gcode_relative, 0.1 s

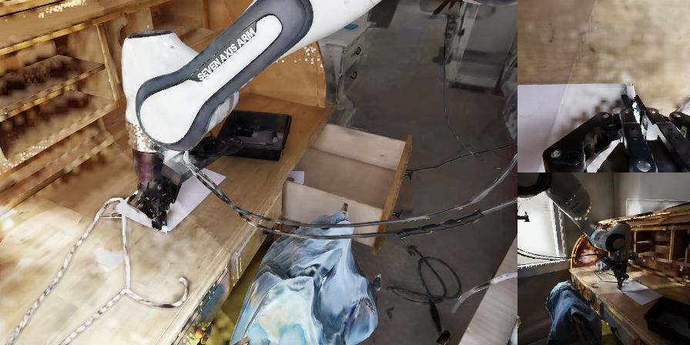R 638 374 22, -2 15 -99, -29 95 15, 8. Camera 148 613 525, 55 -58 -60, -73 -69 0

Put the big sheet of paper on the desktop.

G91 G1 X1.3 Y0.8 Z-0.4 A0.0 B-0.2 C0.0 S0.0
